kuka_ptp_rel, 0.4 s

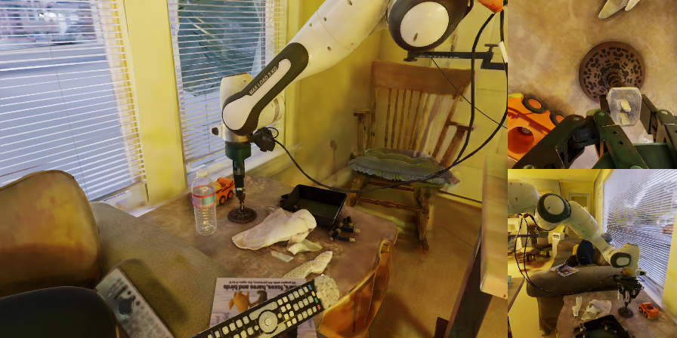R joints 19 78 -18 -60 24 135 -39, 732 99 91, 1 0 -100, -61 79 0, 34. Camera 203 788 544, 52 -75 -40, -83 -56 -1

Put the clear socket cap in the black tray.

PTP_REL {A1 0.71, A2 -3.84, A3 -0.27, A4 -4.41, A5 0.14, A6 0.39, A7 -0.81}
GRIP(0.0)
